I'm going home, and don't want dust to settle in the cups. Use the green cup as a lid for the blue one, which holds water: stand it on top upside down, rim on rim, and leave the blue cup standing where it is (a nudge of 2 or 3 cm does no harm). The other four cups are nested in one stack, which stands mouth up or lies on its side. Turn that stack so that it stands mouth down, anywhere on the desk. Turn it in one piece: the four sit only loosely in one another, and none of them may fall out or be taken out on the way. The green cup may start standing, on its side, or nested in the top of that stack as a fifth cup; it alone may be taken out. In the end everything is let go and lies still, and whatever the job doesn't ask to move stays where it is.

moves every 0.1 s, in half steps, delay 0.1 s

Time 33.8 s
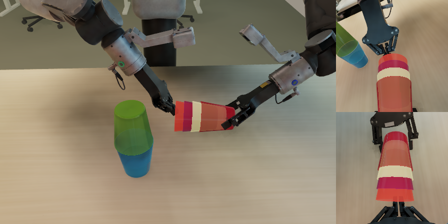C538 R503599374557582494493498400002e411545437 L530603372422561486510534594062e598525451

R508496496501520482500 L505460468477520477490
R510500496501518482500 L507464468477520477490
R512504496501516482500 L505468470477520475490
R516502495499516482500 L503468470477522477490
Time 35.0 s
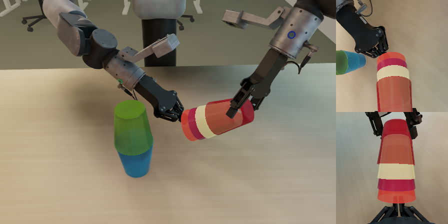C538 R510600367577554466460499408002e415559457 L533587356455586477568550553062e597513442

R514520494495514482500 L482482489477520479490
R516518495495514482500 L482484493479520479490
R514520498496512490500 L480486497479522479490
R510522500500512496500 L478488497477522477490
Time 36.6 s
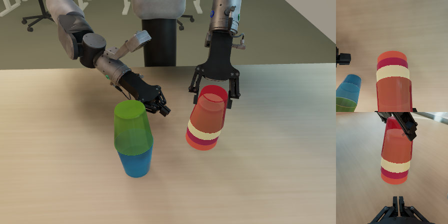C538 R497601376575542449444499417002e407561478 L519582358486581443599510489062e595512439

R496490504 L488506508492508492490
R496488504 L488510512494508492490
R496490504 L488508512492508490490
R496490504 L488508512492508490490
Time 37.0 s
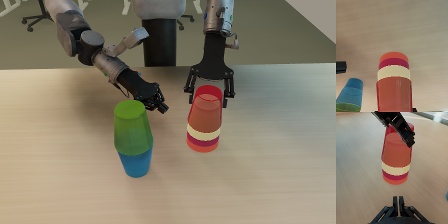C538 R496599377575543449444499417002e406561479 L517582360488579439599503484062e594513439

R496492502 L488508512496506494490
R498494502 L494506506
L496504502
hold
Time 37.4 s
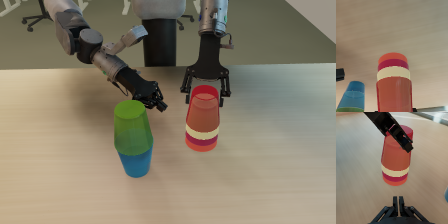C538 R496598377575542449444500417002e405560480 L516583361489577438598499481062e593514438

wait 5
L500500500500500500514
L500500500500500500509
L500500500500500500507
hold
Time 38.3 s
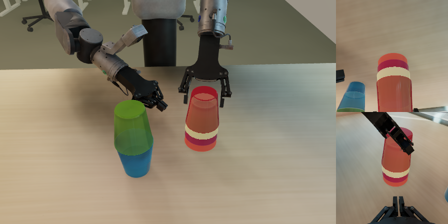C538 R496598377575542449444500417002e405560480 L515583361489577438598499481069e593514438

hold
hold
hold
R500500500500500500540 L502486512
R500500500500500500540 L505472524
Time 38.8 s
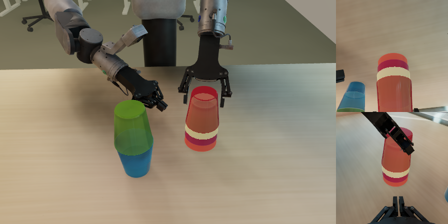C538 R496598377575542449444500417007e405560480 L515583362489578438598499481069e594513439

R500500500500500500540 L507448532
R500500500500500500538 L507440532
R500500500500500500526 L505442528
R500500500500500500514 L503450518
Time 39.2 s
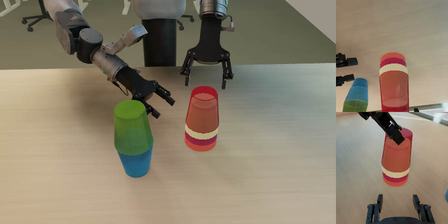C538 R496598377575542449444500417062e405560480 L517575368489578438598499481069e597511441

L504458510
L502464506
L502470506
L502476504
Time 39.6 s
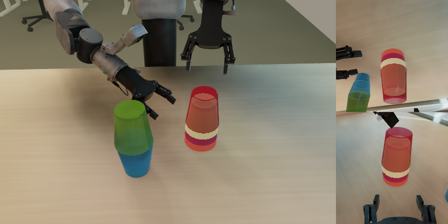C538 R496598377575542449444500417070e405560480 L517568371489578438598499481069e599508442

L504480502
L504482502
L502480504e506476500
L502480504e506474500
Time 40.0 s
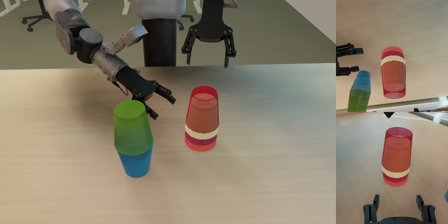C538 R496598377575542449444500417070e405560480 L517565372489578438598499481069e599506443

L502484502
L502490500
L502496500
hold
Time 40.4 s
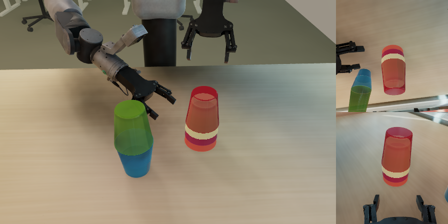C538 R496598377575542449444500417070e405560480 L517562372489577438598499481069e600504442

hold
hold
hold
hold
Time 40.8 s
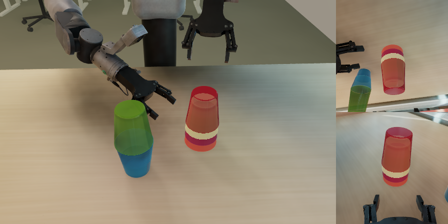C538 R496598377575542449444500417070e405560480 L517562372489577438598499481069e600504443

hold
hold
hold
hold
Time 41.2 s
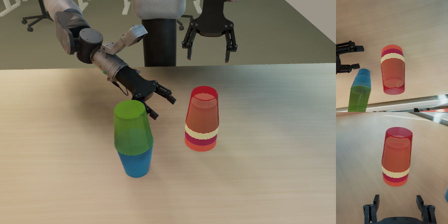C538 R496598377575542449444500417070e405560480 L517562372489577438598499481069e600503443

hold
hold
hold
hold
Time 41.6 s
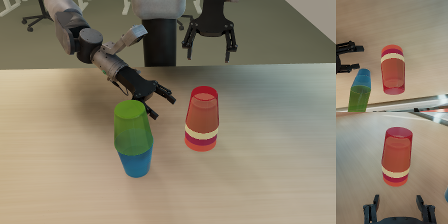C538 R496598377575542449444500417070e405560480 L517562372489577438598499481069e600503443

done
